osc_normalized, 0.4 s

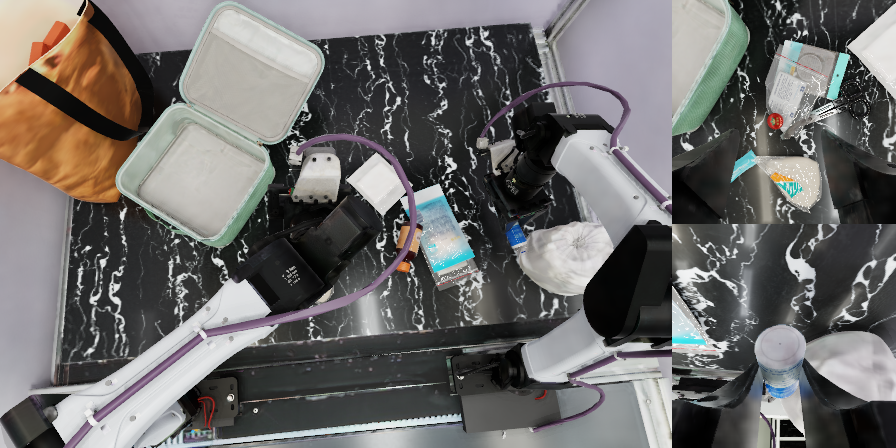R 279 -354 59, -17 -3 -98, 24 -97 -1, 28. L 308 44 177, 75 7 -66, -4 -99 -15, 67. Camera 146 3 768, 22 -2 -97, -9 -100 0

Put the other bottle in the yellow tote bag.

[0.000, 0.000, 0.000, 0.000, 0.000, 0.000, 1.00, -0.060, -0.325, -0.162, -0.029, 0.179, -0.105, -0.56]
